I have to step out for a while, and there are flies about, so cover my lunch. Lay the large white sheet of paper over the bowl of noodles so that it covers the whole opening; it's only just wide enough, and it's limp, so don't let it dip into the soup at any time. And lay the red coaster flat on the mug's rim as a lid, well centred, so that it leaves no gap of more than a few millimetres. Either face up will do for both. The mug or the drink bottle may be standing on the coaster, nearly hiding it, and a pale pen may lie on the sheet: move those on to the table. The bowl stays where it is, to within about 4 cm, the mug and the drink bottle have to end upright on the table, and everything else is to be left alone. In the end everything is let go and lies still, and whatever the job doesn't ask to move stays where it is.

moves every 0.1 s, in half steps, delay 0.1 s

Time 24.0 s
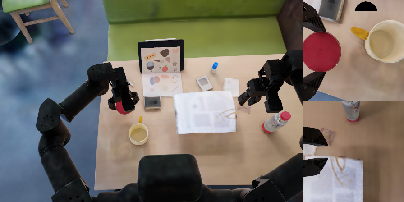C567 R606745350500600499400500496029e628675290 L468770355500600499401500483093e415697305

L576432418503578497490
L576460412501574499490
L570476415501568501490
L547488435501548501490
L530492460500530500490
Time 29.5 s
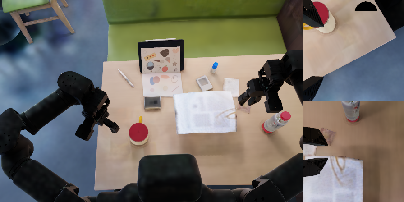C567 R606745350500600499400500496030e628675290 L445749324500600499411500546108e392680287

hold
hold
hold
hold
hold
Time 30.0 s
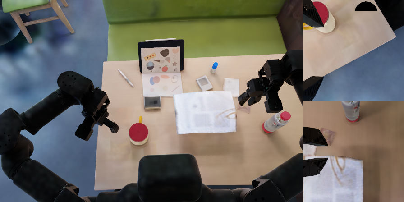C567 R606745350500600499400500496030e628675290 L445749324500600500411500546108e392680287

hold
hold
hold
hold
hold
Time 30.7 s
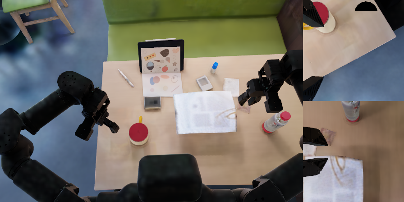C567 R606745350500600499400500496030e628675290 L445749324500600500411500547108e392680287

done
